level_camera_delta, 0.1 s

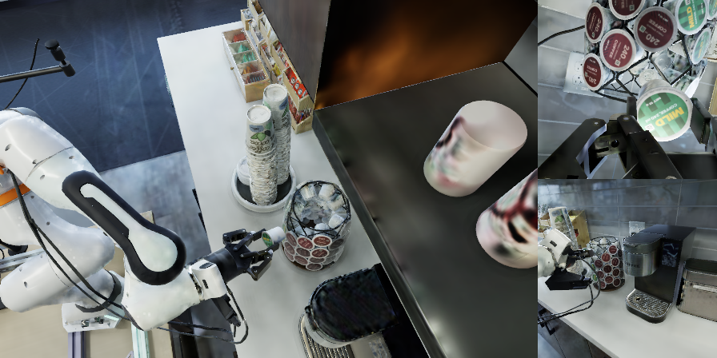R -5 793 304, 78 27 57, -62 19 76, 48. Camera 1054, 0 86 52, 100 1 0

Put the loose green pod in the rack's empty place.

R509500495502499497460
